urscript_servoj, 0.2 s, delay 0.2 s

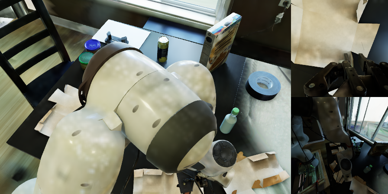R joints -33 30 -4 -140 64 167 -33, 337 -287 34, 17 9 -98, 89 41 20, 27. Camera 0 -175 955, 56 14 -81, 24 -97 0
servoj([-0.5736, 0.5169, -0.0653, -2.4429, 1.1233, 2.9087, -0.5706])
rq_move(176)

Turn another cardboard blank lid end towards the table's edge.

servoj([-0.6253, 0.5266, -0.0344, -2.4249, 1.1726, 2.9066, -0.6536])
rq_move(255)
